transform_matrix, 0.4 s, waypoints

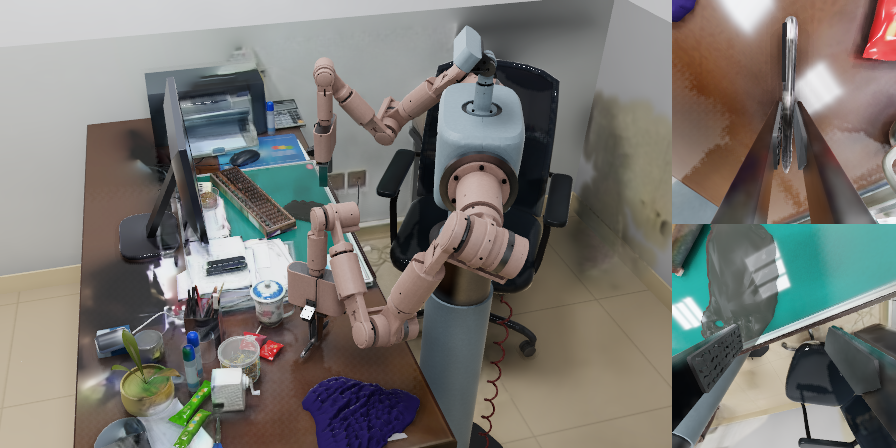R 426 -409 98, -1 1 -100, -1 -100 0, 82. L 355 219 12, 1 12 -99, 95 -31 -3, 10. Camera 111 1554 1274, 12 -82 -56, -99 -14 0
right matrix: 1.000 -0.009 -0.005 0.426 -0.009 -1.000 0.005 -0.409 -0.005 -0.005 -1.000 0.098; gripper: 0.082
left matrix: 0.315 0.949 0.012 0.355 0.942 -0.314 0.115 0.219 0.113 -0.025 -0.993 0.012; gripper: 0.010

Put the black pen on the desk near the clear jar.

right matrix: 1.000 -0.008 -0.005 0.424 -0.008 -1.000 0.005 -0.410 -0.005 -0.005 -1.000 0.096
left matrix: 0.150 0.989 0.018 0.401 0.981 -0.151 0.124 0.328 0.125 -0.001 -0.992 0.014; gripper: 0.000
